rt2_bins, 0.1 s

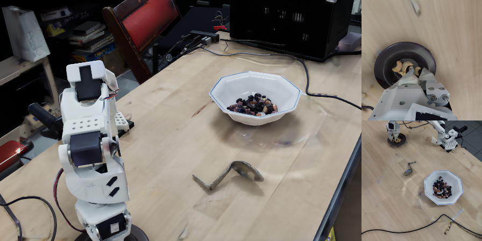R 217 -215 28, 14 -13 -98, 91 -37 18, 16. Camera 464 -387 430, -49 66 -57, 83 56 -7

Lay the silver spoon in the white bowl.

0 129 129 130 128 128 128 207
